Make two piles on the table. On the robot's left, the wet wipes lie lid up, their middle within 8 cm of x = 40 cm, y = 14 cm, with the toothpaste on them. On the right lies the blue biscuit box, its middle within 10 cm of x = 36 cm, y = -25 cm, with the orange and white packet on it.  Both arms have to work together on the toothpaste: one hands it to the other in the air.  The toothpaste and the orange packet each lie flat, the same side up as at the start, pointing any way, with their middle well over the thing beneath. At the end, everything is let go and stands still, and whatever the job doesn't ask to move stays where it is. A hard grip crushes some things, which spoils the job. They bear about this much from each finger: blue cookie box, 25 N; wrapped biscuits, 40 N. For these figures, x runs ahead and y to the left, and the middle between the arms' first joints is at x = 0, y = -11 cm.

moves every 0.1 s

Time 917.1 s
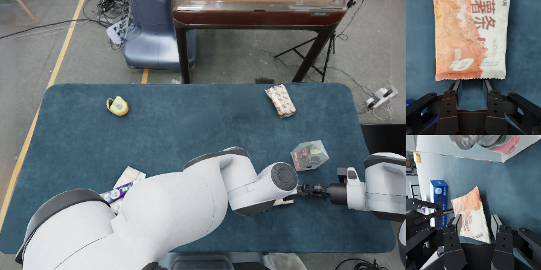C567 R586710284420557518555582487044e587572235 L550715279500600500516500401032e466581239

R501502501 L522500503
L521501503
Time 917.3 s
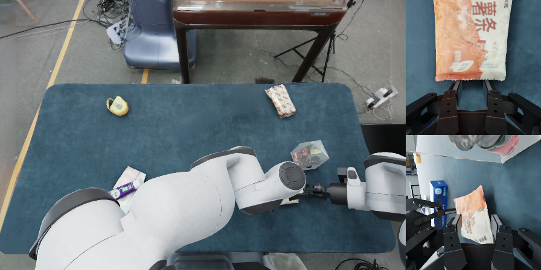C567 R587710284420557519555582487044e587572235 L555715279500600500516500401032e469584240

L520500504
L520500504
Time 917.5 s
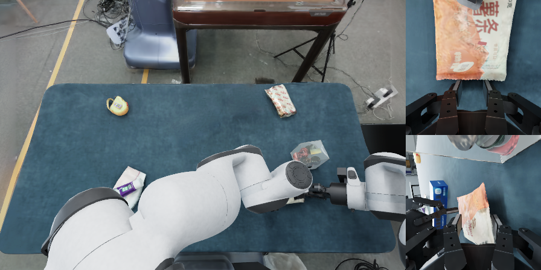C567 R587710284420557518555582487044e587572235 L559716280500600500516500401032e471586240

L520500504
L520500503
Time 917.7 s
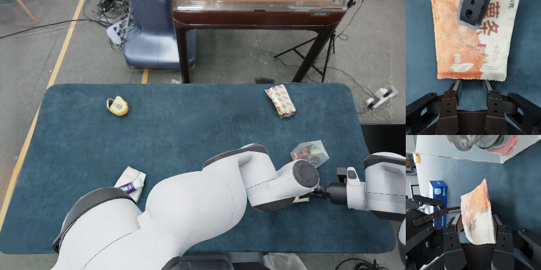C567 R587710284420557518555582487044e587572235 L563716281499600500516500401032e473588241

L511500502
L504499501
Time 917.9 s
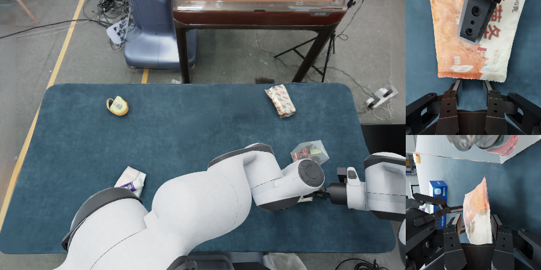C567 R587710284420557518555582487044e587572235 L565716281499600500516500401032e474589241

R499500500500500500460 L490493499
R500500500500500500460 L481487498
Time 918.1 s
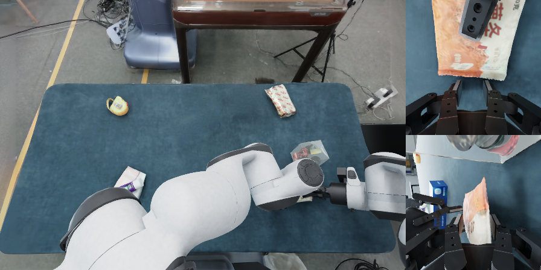C567 R586710284420557518555582487036e587572235 L564715281499600500516500401032e473588240

R500500500500500500460 L478476497
R500500500500500500469 L482471497
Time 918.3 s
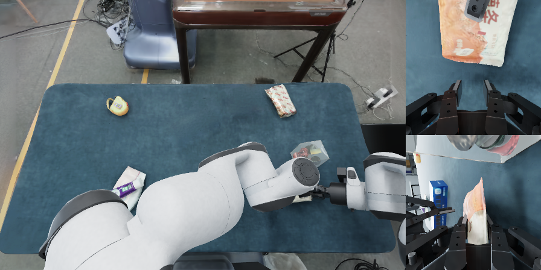C567 R586710284420557518555582487019e587572235 L559709281499600500516500401032e470583238

R500500500500500500478 L486468497
R500500500500500500483 L486468496
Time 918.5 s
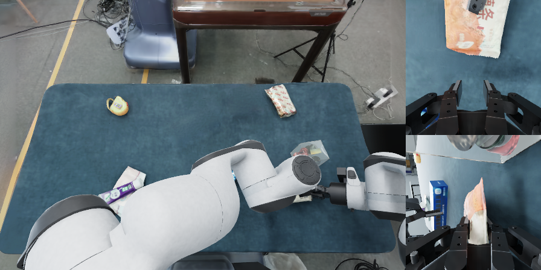C567 R586710284420557518555582487017e587572235 L557703280499600500516500401032e467578236

R500489500500500500484 L481472497
R499477500500500500484 L476475497
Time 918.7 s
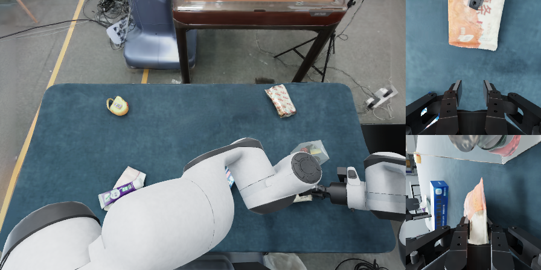C567 R586708284420557518555582487017e587571233 L553697280499600500516500401032e463574233

R495466499 L469484498500499500500
R490464497 L466489499
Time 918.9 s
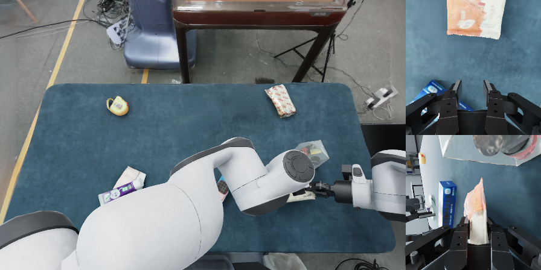C567 R586701284420556519555583487017e584567229 L547694280499600500517501402032e459570229

R484469497 L465494498500499499500
R481471498 L466493498499498499500
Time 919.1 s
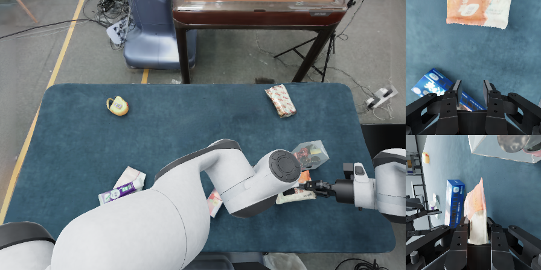C567 R582695284420556519555583487017e580563224 L540693280500600500519500402032e456566226

R474480499500499501490 L466492498
R468488500501499502490 L466491499500499500500
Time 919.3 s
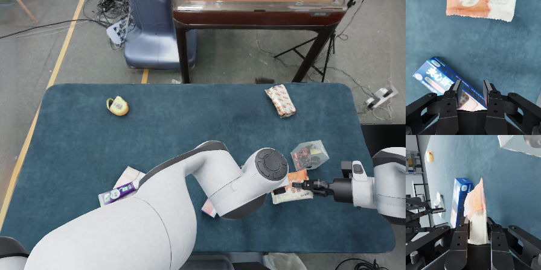C567 R577691284419556518554583488017e577560221 L533691280500600500520500402032e453563222

R464497501501499503490 L466493498
R465500503501499503490 L466493498500499500500
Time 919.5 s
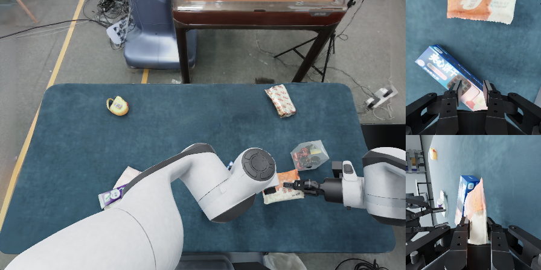C567 R569691284417553518552584489017e575560220 L526689279499600500521500402032e450561218

R466499503 L466493498
R466500503501499502490 L466492499500498500500
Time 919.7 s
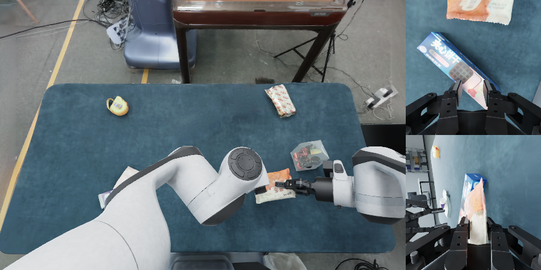C567 R562691284416552517551585490017e573559220 L519688279499600500522500402032e448558214

R465499502501499503490 L466492499
R465499503501499503490 L466493499
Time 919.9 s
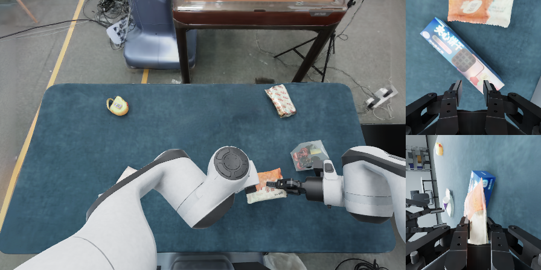C567 R555691284415550516549587491016e571559220 L512686279499600500523500403032e446557209

R466500503501500503490 L466493499500499500500
R465499503501500502490 L466493499500498500500
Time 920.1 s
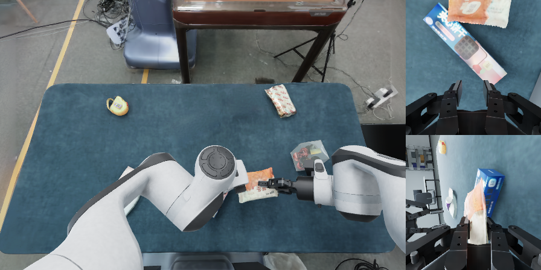C567 R548691285414548516547588491016e569559220 L505685279499600500524500403032e444555204

R465499502501499502490 L466493499
R466499503500499502490 L465493498500499500500
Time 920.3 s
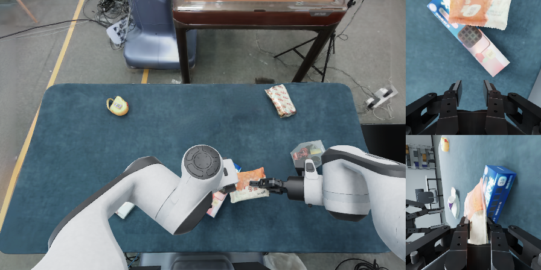C567 R541691285413546516546589492016e568558220 L499683279500600500525500403032e443554199

R468500503500499503490 L468493498
R474500502 L473494498500499500500
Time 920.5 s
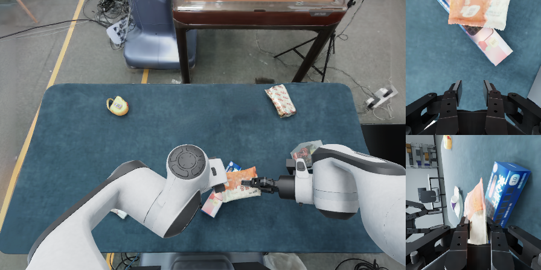C567 R534691285412545515544589492016e566558221 L492682279500600500526500403032e442554195

R480501501501500502490 L480496498
R489500501 L488498499
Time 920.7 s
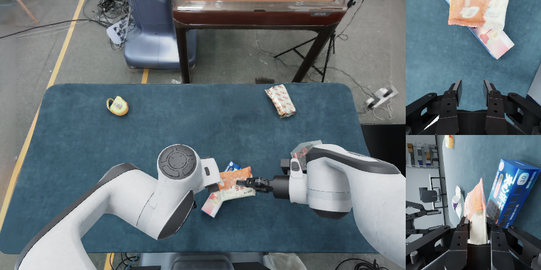C567 R531691286411544515543590493016e565559222 L489681278500600500527500404032e441553192

R490500501 L490498499
R490500501500499501490 L489498499500499500500
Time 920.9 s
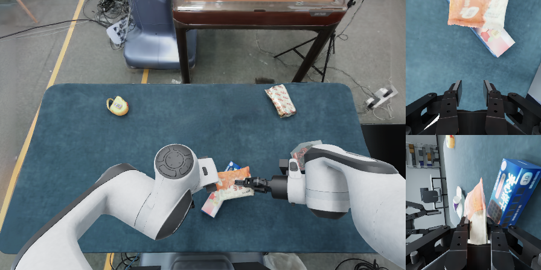C567 R529691286411543515543590493016e565559222 L487681279500600500527500404032e441553191

R487500501 L487498498
R490500501 L489498498
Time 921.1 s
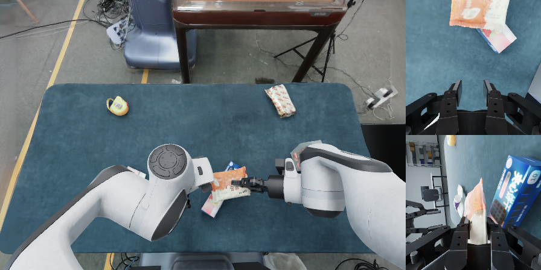C567 R527691286411543514542590493016e564559222 L485680278500600500528500404032e440553190

R493500501 L492498498
R493500500501500501490 L492498499
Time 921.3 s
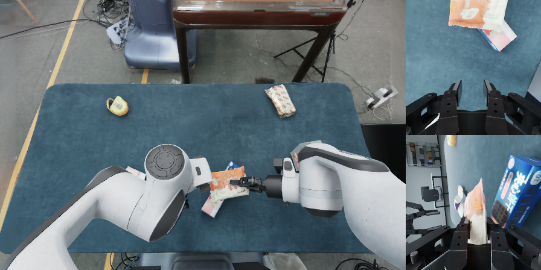C567 R525691286411543514542590493016e564559222 L484680278500600500528500404032e440553189

R492500500 L491499499
R492500501 L491499499
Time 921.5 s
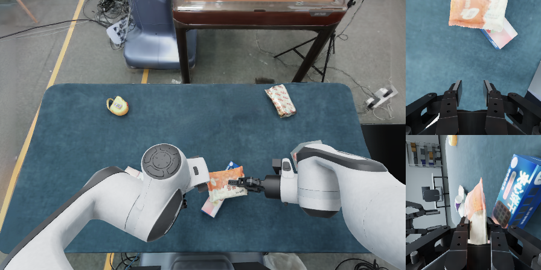C567 R524691286410542515542591494016e564559223 L482680278500600500528500404032e440553188

R494500500 L494499498
R498500500 L497499498
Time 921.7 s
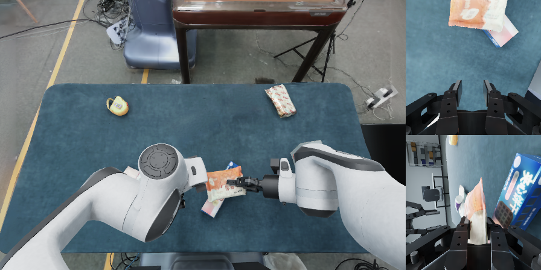C567 R523691286410542515542591494016e563559223 L482680278500600500528500404032e440553188

L499500498
hold
hold
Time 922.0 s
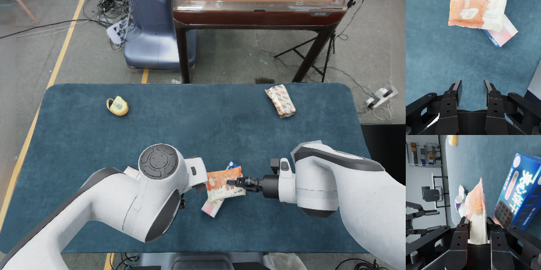C567 R523691286410542515542591494016e563559223 L481680278500600500528500404032e440553187

hold
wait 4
R497510500
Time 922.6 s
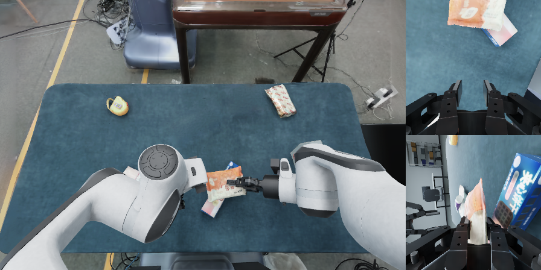C567 R523691286410542515541591494016e564559224 L481680278500600500528500404032e440553187

R493521500
R494525500
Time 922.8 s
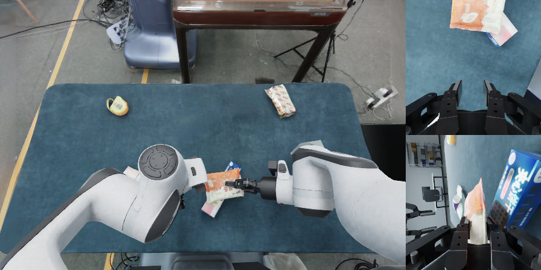C567 R522696285410542515541591494016e564561227 L481680278500600500528500404032e440553187

R497520502
R501507503500500500514
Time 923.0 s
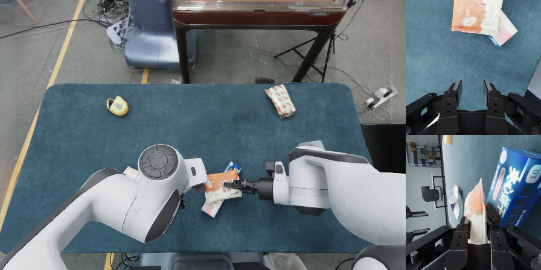C567 R521699286410542515541591494016e565563231 L481680278500600500528500404032e440553187

R501502501499500500512
R501500500499500500512
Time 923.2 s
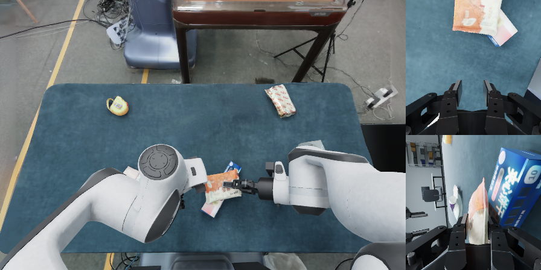C567 R521699286410542515541591493026e565563231 L481680278500600500528500404032e440553187

R502500500
R512500498
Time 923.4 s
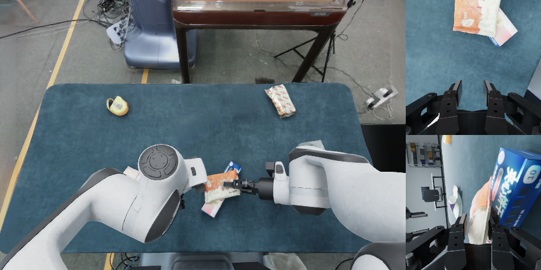C567 R522699286410542515541591493028e566563231 L481680278500600500528500404032e440553187

R521500496
R527500495
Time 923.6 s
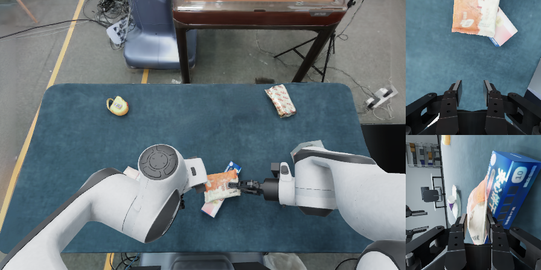C567 R527699285411542515541591493028e567563231 L481680278500600500528500404032e440553187

R525500495
R523501496
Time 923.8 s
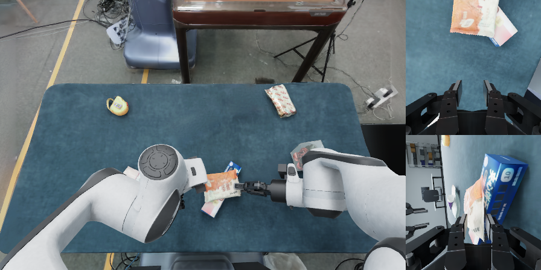C567 R532699284411542515541591493028e569563230 L481680278500600500528500404032e440553187

R523501496
R523492496
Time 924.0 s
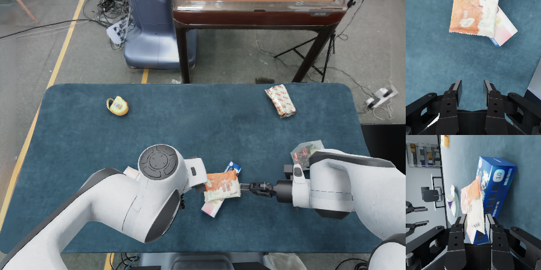C567 R537699283410542515541591493028e571563230 L481680278500600500528500404032e440553187

R521484495
R518476496
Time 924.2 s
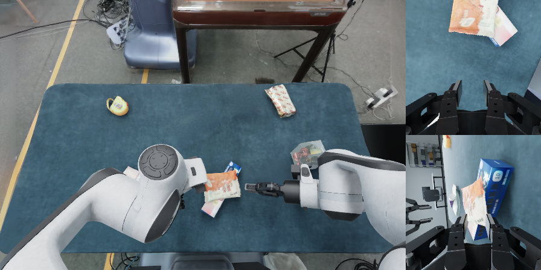C567 R542695283410542515541591493028e571562226 L481680278500600500528500404032e440553187

R515474496
R514474496
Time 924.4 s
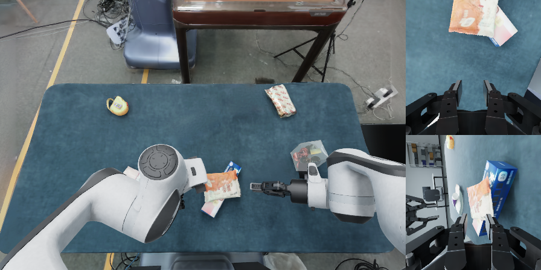C567 R545689282410542515541591493028e570559221 L481680278500600500528500404032e440553187

R514475496
R509485497
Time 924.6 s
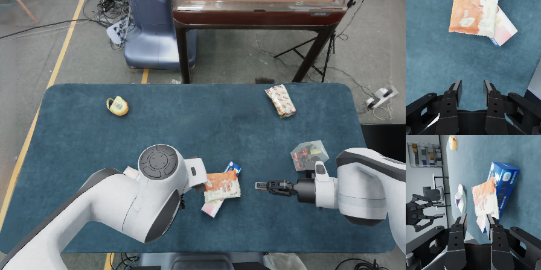C567 R547684282410542515541591493028e569558217 L481680278500600500528500404032e440553187

R502496498
R498503499
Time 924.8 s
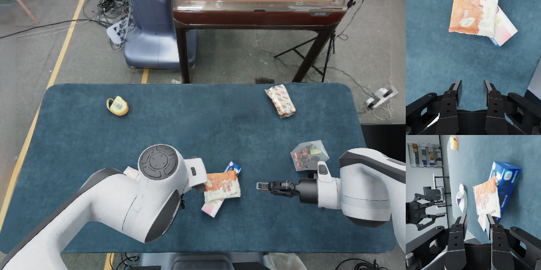C567 R548684282410542515541591493028e569557216 L481680278500600500528500404032e440553187

R500503500
hold
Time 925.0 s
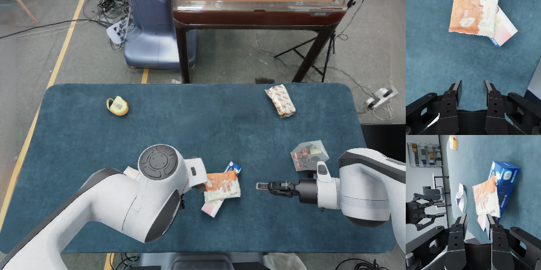C567 R548684282410542514541591493028e569557217 L481680278500600500528500404032e440553187

hold
hold
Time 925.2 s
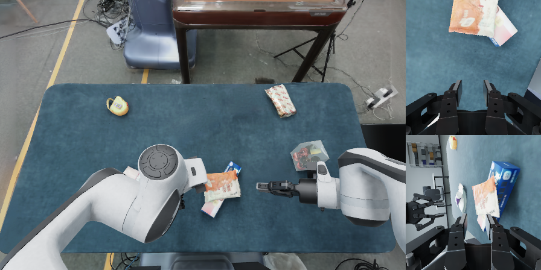C567 R548684282410542514541591493028e569557217 L481680278500600500528500404032e440553187

hold
hold
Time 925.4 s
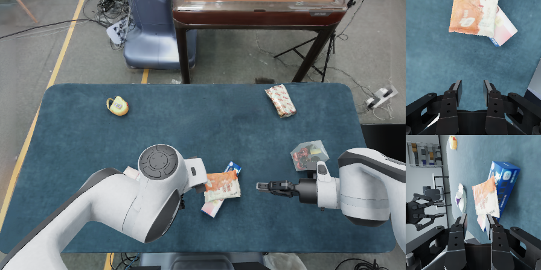C567 R548684282410542514541591493028e569557217 L481680278500600500528500404032e440553187

hold
hold
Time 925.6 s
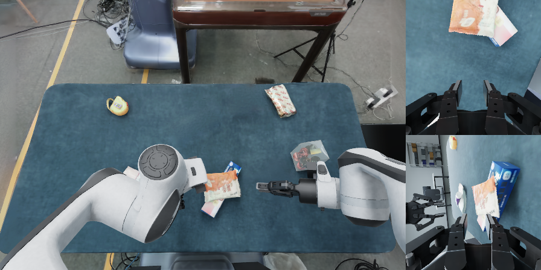C567 R548684282410542514541591493028e569557217 L481680278500600500528500404032e440553187

hold
hold
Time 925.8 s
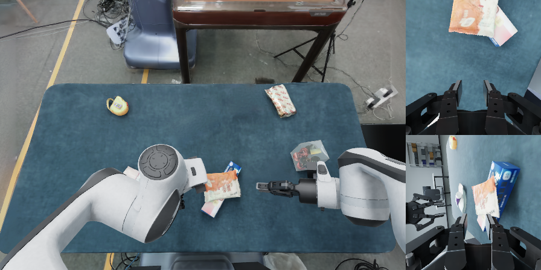C567 R548684282410542514541591493028e569557217 L481680278500600500528500404032e440553187

hold
hold
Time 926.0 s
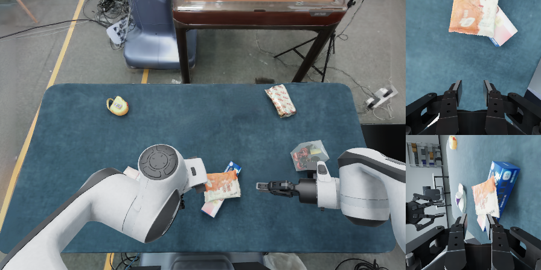C567 R548684282410542514541591493028e569557217 L481680278500600500528500404032e440553187

hold
hold
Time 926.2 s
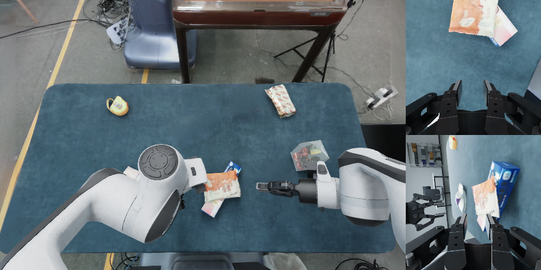C567 R548684282410542514541591493028e569557217 L481680278500600500528500404032e440553187

done
